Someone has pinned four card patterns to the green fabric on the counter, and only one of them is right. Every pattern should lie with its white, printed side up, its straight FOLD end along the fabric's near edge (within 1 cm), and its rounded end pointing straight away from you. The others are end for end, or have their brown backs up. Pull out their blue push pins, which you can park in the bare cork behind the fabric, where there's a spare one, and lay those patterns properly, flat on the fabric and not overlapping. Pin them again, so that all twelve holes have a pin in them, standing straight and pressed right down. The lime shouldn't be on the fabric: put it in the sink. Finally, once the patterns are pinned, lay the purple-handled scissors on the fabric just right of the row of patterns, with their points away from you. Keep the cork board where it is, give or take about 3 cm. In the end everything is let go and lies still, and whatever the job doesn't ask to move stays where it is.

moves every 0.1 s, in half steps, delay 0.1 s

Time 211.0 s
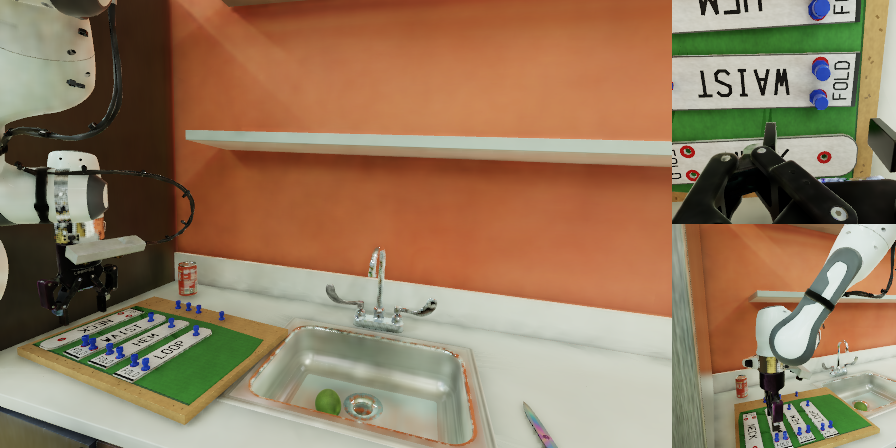C509 R369588416499600501469501405067e415449336

R486516537499442498500
R487516538499442498500
R487516538499442498500
R487516538500442500500
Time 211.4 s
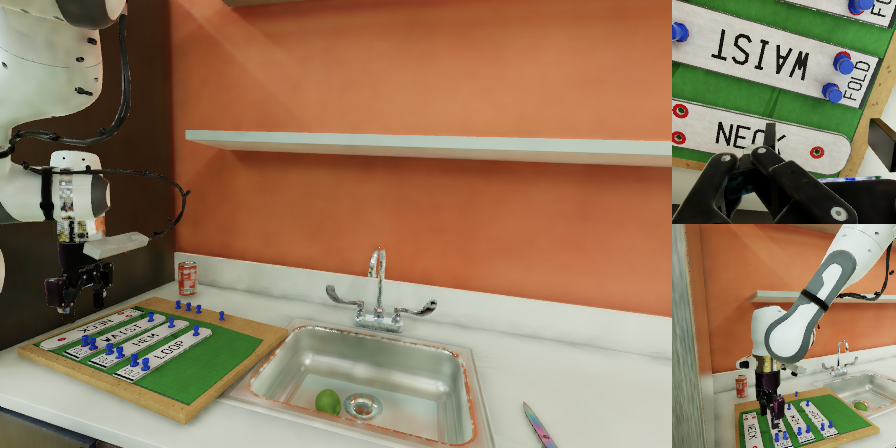C509 R367588419499600500497500400067e416451339

R487516538500444500500
R489516537499444498500
R489516537500442497500
R487516538500442497500
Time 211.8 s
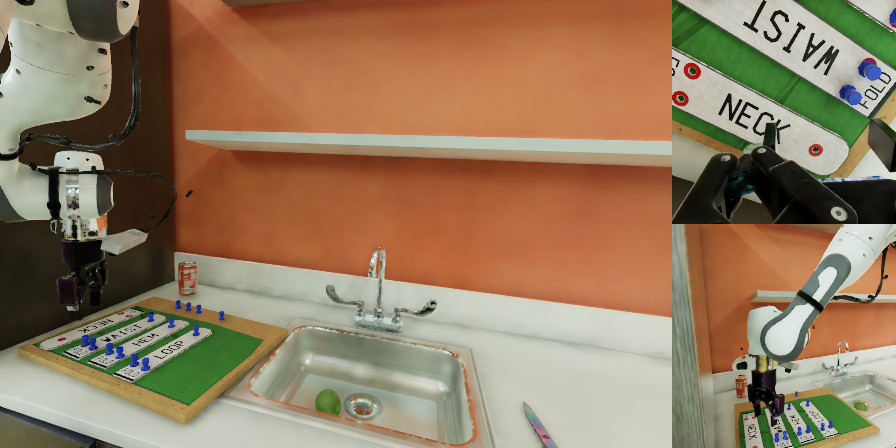C509 R366588422500600500525500403067e418453342

R486516537500442500500
R486516537500444500500
R487516538500444500500
R488516540500444500500
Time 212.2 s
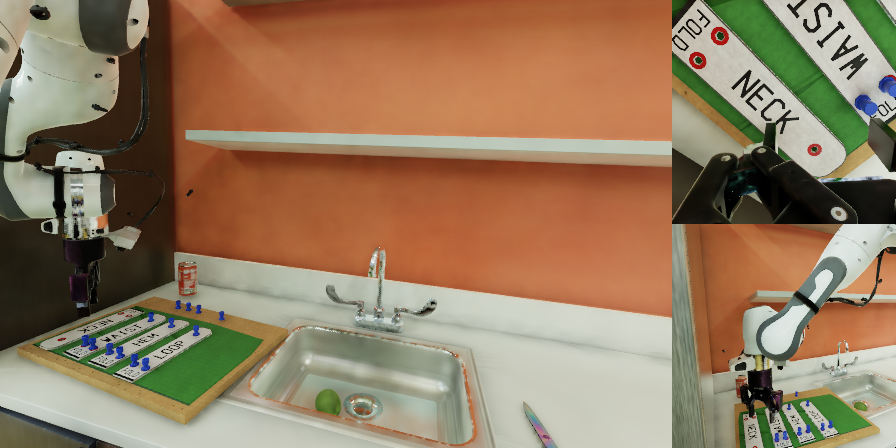C509 R365588425500600500548500412067e419455345

R487516538500442500500
R486518540502442499500
R486518540502442499500
R486518537502444499500
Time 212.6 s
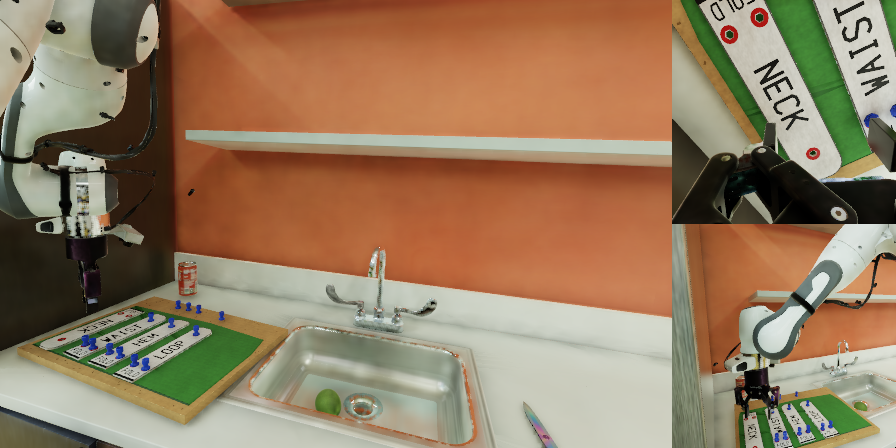C509 R363588429500600500574500432067e420457348

R486518537499444498500
R487520536499448498500
R487522536500452500500
R490540529500466500500
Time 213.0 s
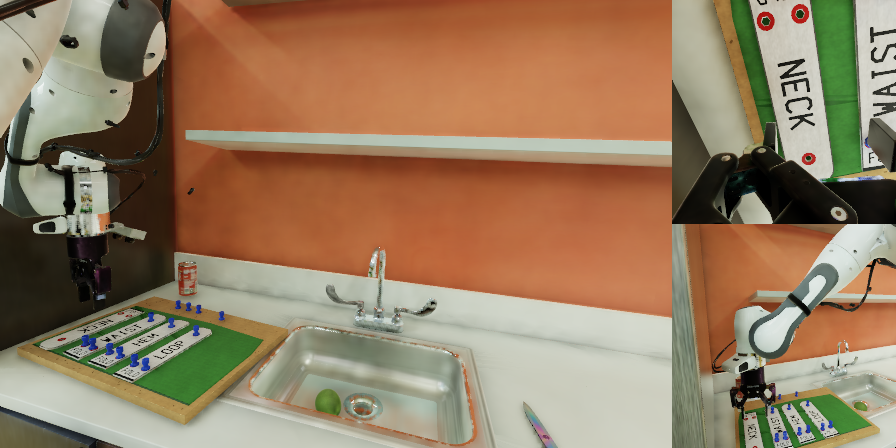C509 R362588431500600500587500451067e421460350

R493554523500478500500
R495554517500486500500
R497556515500492500500
R497554518
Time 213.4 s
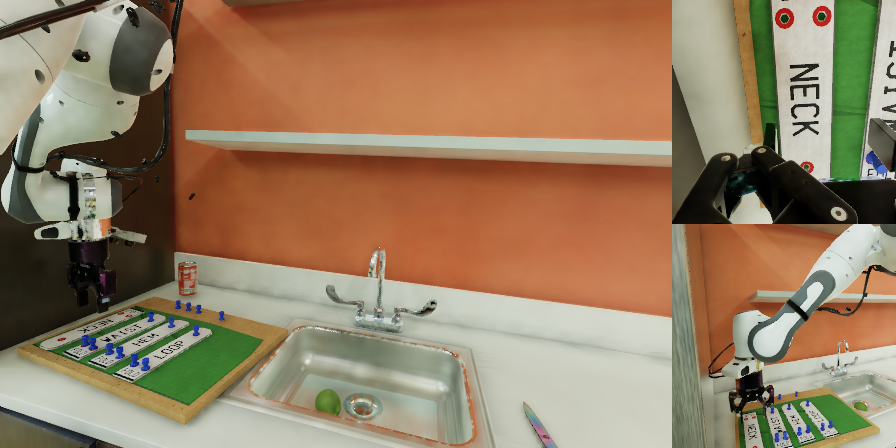C509 R361592432500600499593499462067e422463353

R498550520
R498548520
R495546519
R492544522506498501500
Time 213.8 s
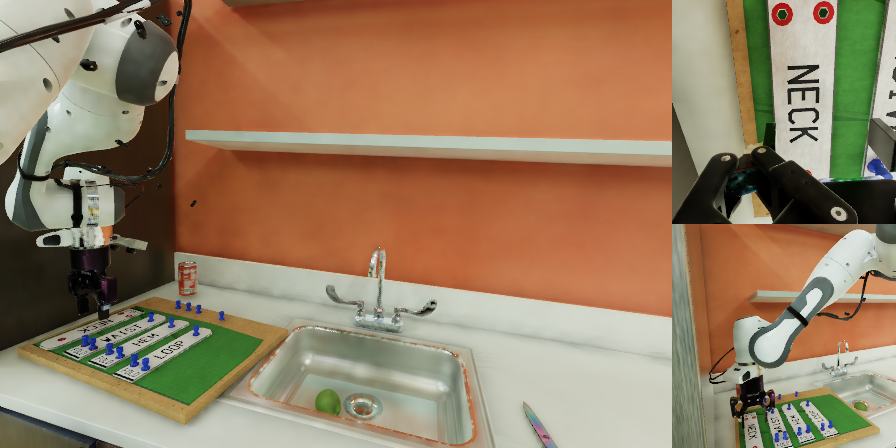C509 R362596431501600497593498463067e423465355

R490540523507498502500
R490540523508500501500
R489542522508500501500
R489538522507500499500
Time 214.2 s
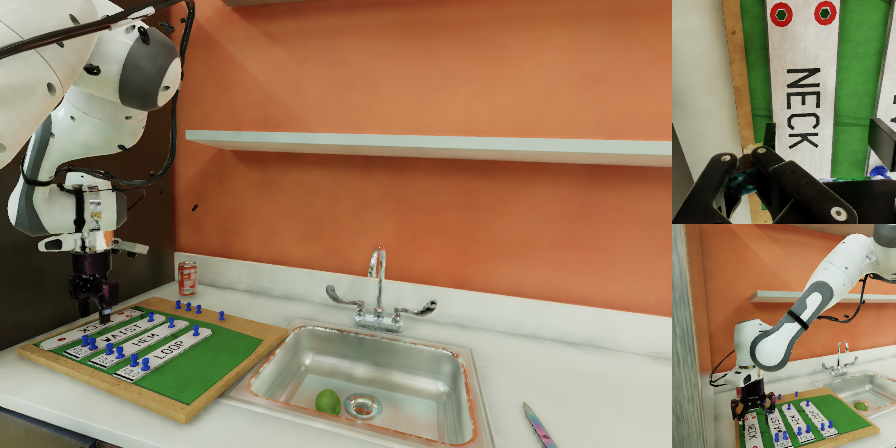C509 R363598432500600497593499463067e423466356

R488534520507500499500
R488528520507500499500
R489526522507502499500
R491524520507502499500
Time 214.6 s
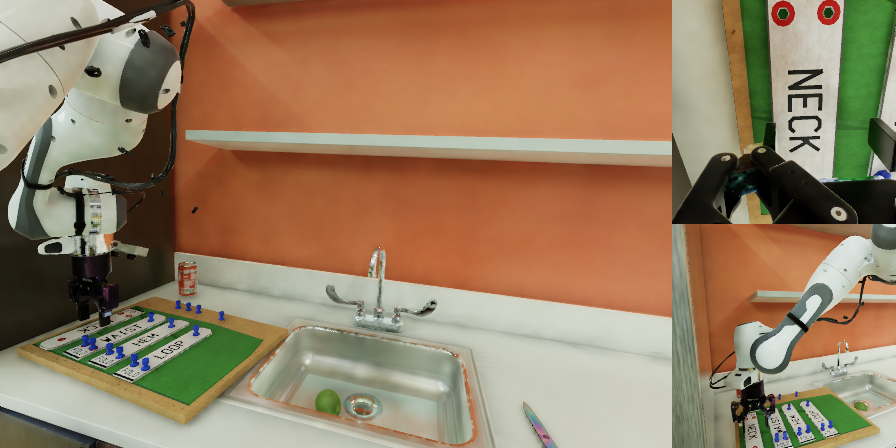C509 R362599432500600497593499464067e422467357

R491524520507502499500
R490524516
R492518512
R495510507
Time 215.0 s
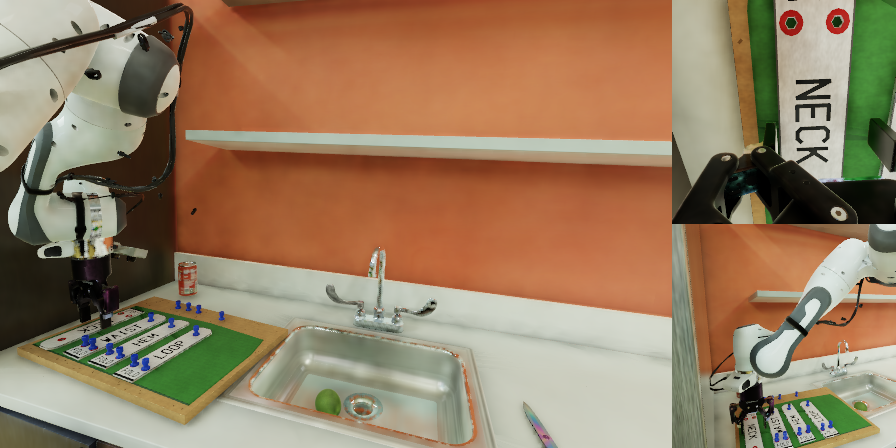C509 R361602434501600500593499464067e421468358

R499502506
R502496503
R503494500
R503496498
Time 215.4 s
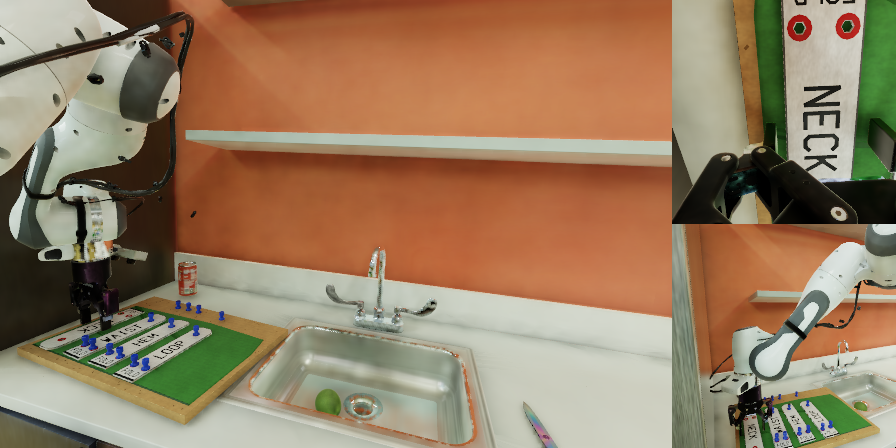C509 R361603435500600501593500463067e421470359

R503496495
R503496495
R503496495
R503496495
R503496495
R503496495
R503498495
R503498495
R503498495500500500460
R502498496500500500460
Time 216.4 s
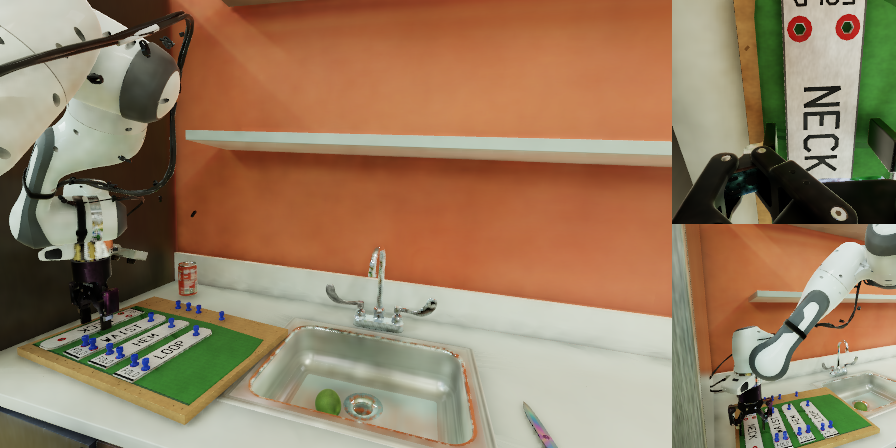C509 R361603435500600501593500463065e421469359

R503500498498500501460
R502500499498500501460
R500500500498500501460
R497500500498500501460
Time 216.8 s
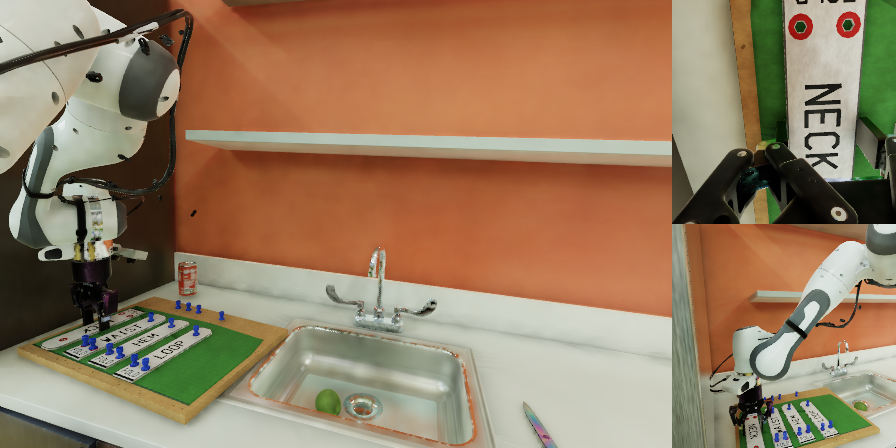C509 R362602434501600501593499463051e421469359

R496500498498500501460
R496500498
R496500498
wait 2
R499486498
R499472498
R509448495
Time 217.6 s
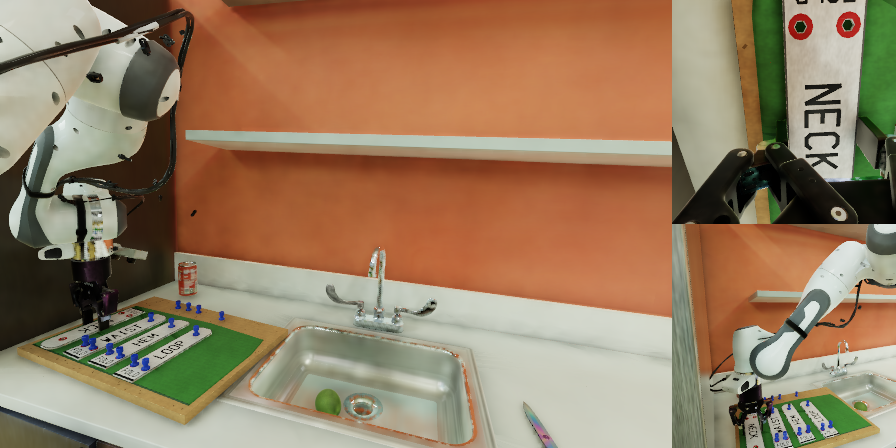C509 R361602434500600501593500463051e422469358

R522430493
R536430487
R545438482
R536460481499518496490
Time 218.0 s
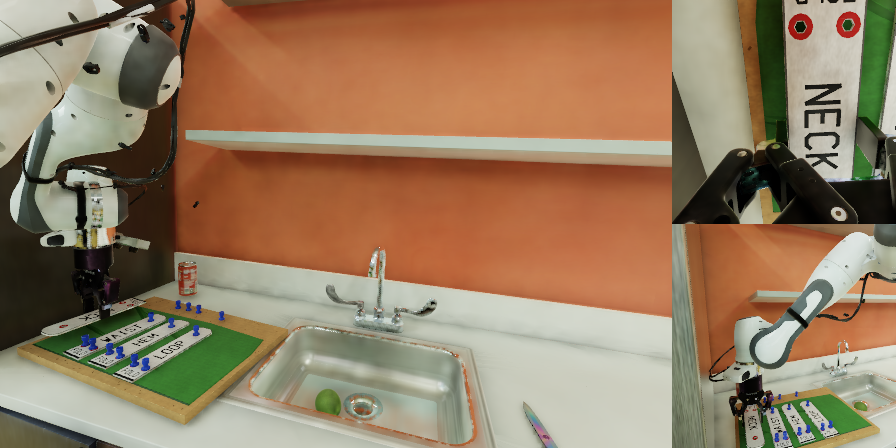C509 R363593435498600501593502462051e423464355

R525480483498540497490
R513492484498576497490
R508496491498606497490
R506498498499632496490
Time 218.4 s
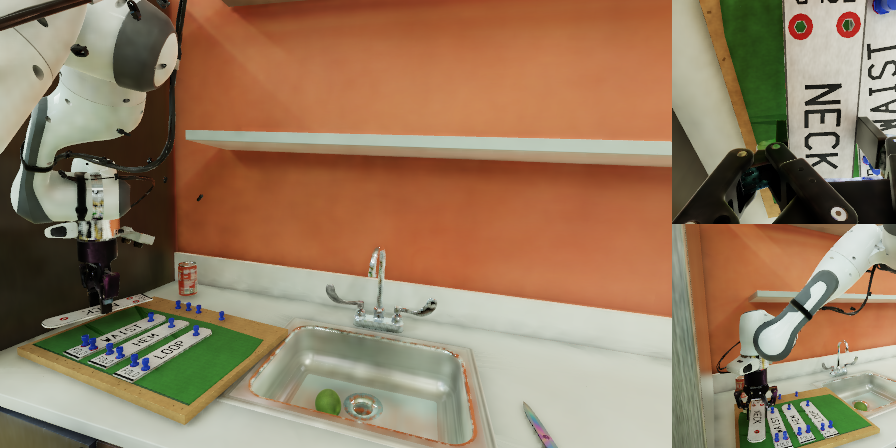C509 R366591432499600499577501437051e423461352

R501496502502646496490
R498494504503656495490
R499492506503658495490
R499492506505660496490
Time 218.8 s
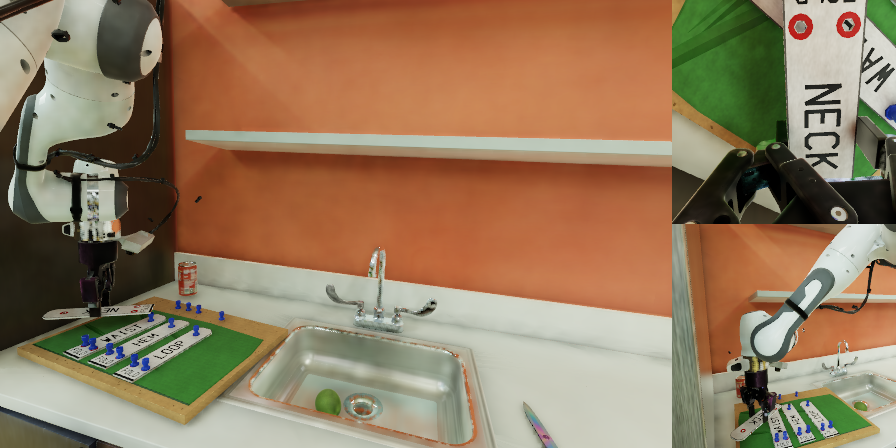C509 R366591432500600498513498401051e418459350

R502492506505662496490
R501492504505662496490
R501492504503662498490
R500494503503662498490
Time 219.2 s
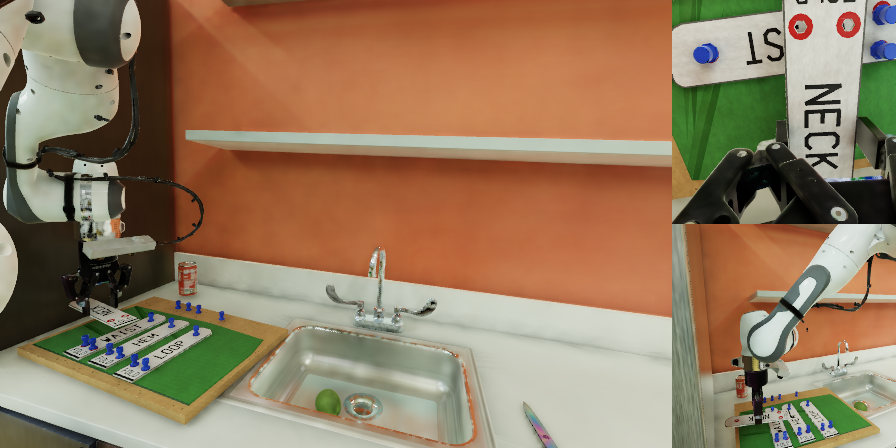C509 R366591432500600498436498423051e412458348

R500494503503662498490
R501494502502654496490
R500494503502648496490
R500494503503624498490
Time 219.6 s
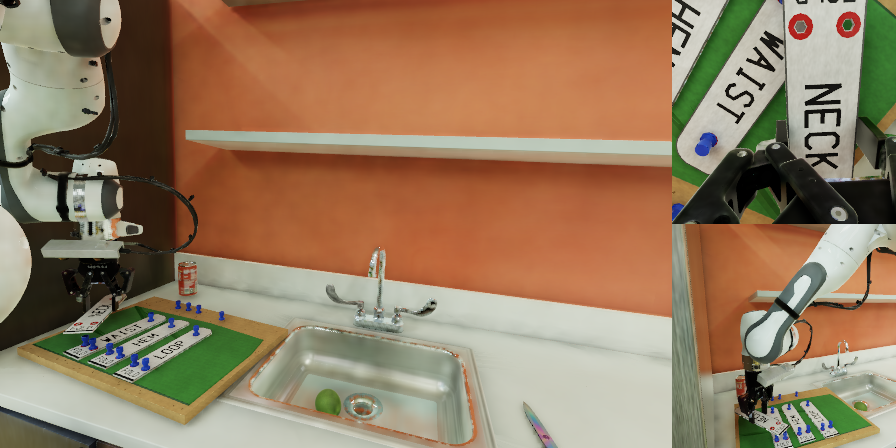C509 R366591432499600498400499492051e408457346

R498496501503602498490
R486510508503564498490
R474522513503536498490
R476524514502518499490
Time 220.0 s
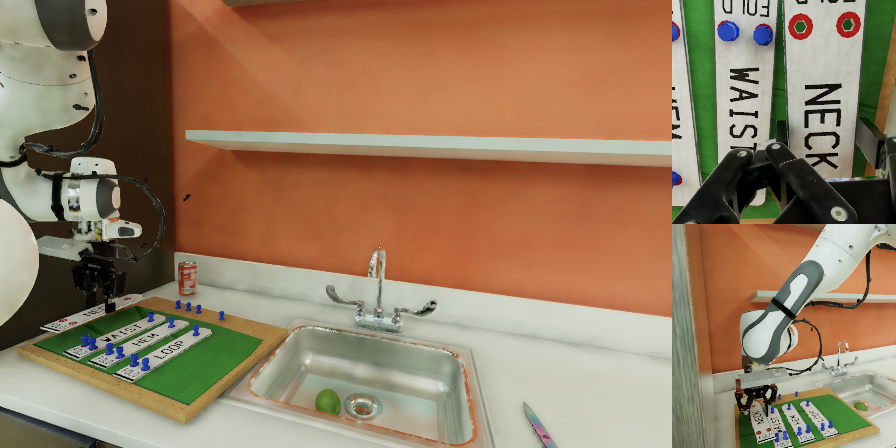C509 R365591433499600498405500530051e405457345

R477536516502510499490
R481542521502506499490
R485544522
R485542522
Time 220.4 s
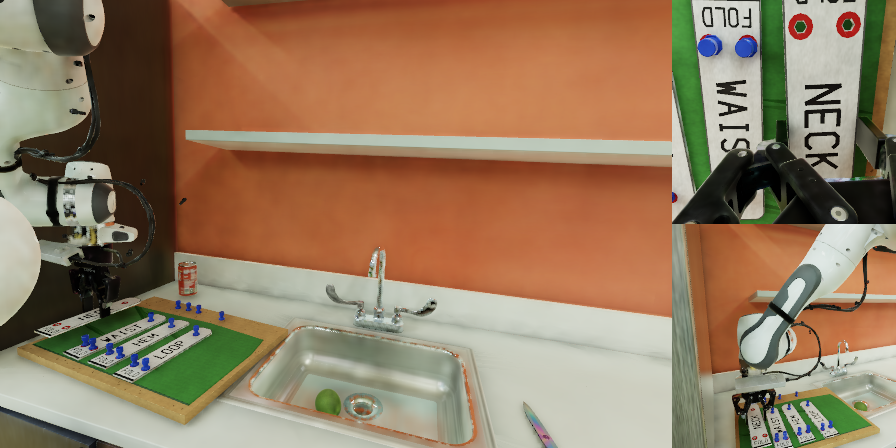C509 R363594432499600499406500535051e404458346

R486538521
R489534522
R491530520
R492530519
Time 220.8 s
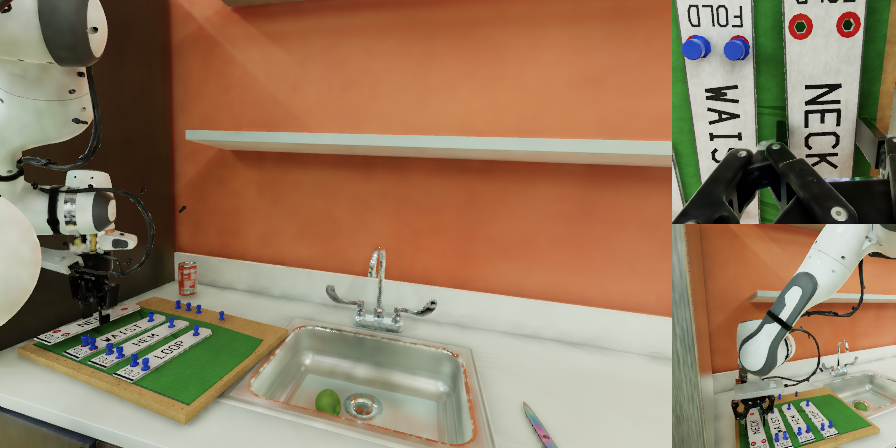C509 R362598433499600498406500535051e403461349

R492530519
R491524517
R491520517
R494514518
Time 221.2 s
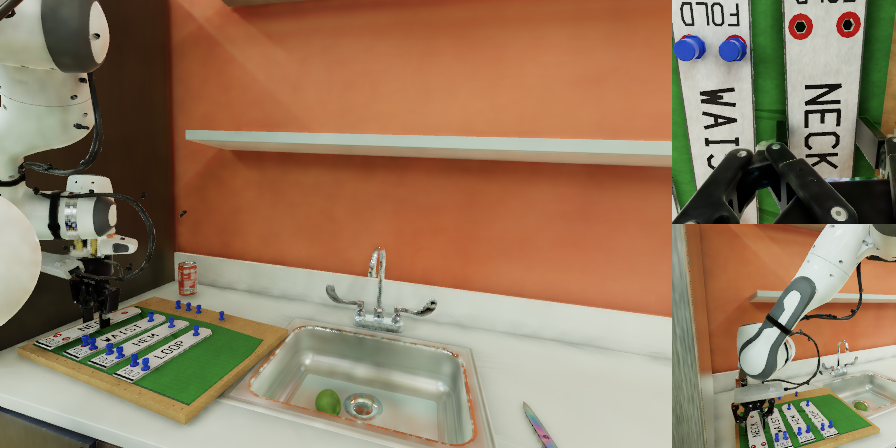C509 R362600433499600498406499535051e402462350

R494512518
R494510518
R492510516
R493510513
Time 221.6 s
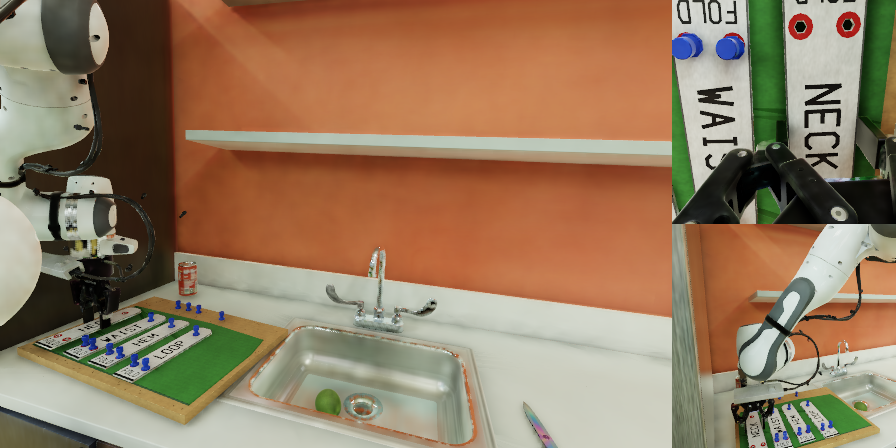C509 R362601434499600499407500536051e402462350

R495510509
R499506506
R502502503
R504500502
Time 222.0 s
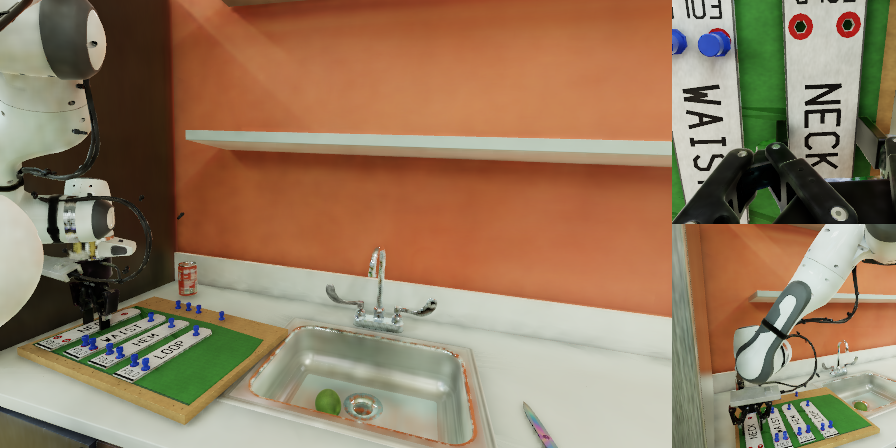C509 R361602435500600499407500536051e400464351

R503496500
R502496499
R502498499
R503498498
R503498498
R503498498
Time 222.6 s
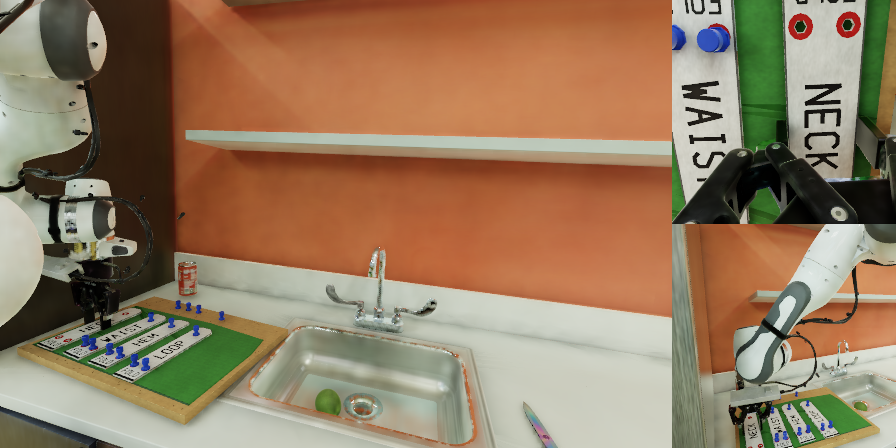C509 R361602435500600499407500536051e400464351

hold
hold
R502498496500500500515
R502498496500500500515
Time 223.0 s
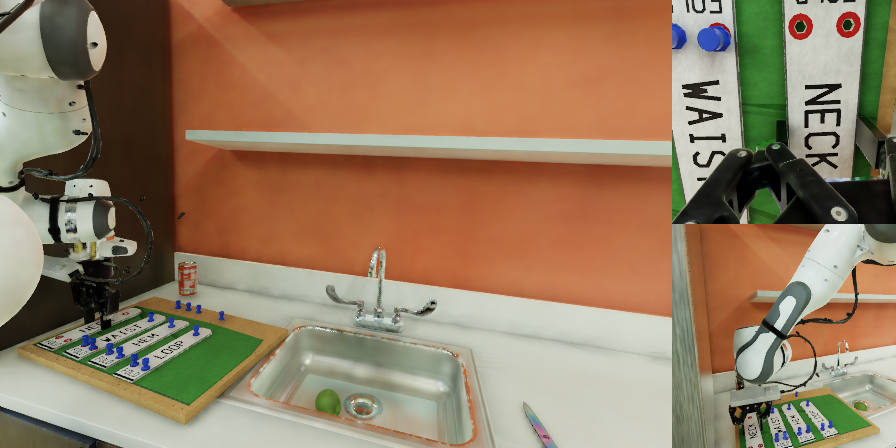C509 R361602435500600500407500536051e400464351

R502498496500500500515
R500498497500500500510
hold
hold
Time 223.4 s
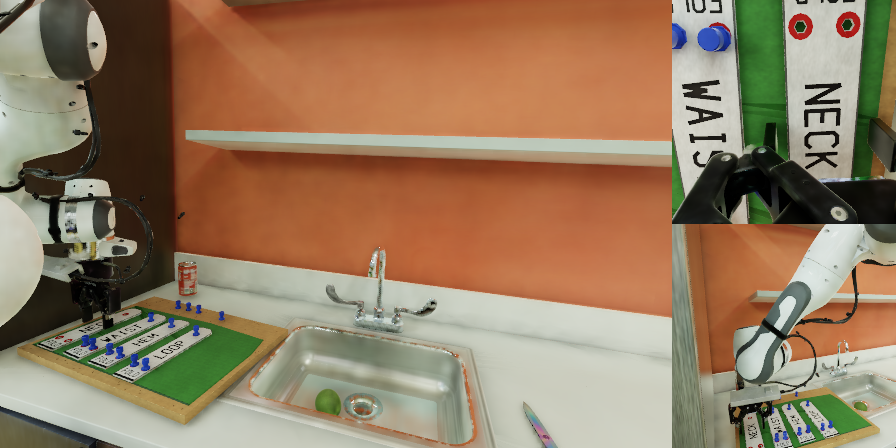C509 R361602435500600500407500536066e400464351

hold
R500498497
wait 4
R500478500
R500456500
R509434508500490500500
R521418514497480500500
